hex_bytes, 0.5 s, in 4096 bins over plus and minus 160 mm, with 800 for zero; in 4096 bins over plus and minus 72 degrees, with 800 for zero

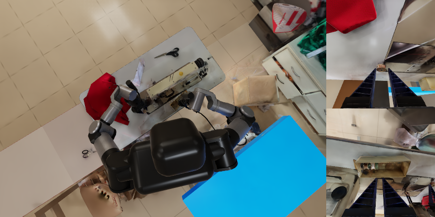R 141 1051 183, -12 98 13, -72 0 -69, 16. L -133 1114 101, 28 92 -29, 73 0 68, 34. Camera 1131, 1 99 11, 100 -1 0

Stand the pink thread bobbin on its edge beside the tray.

800800800800800800D727F8804808800802803A8E
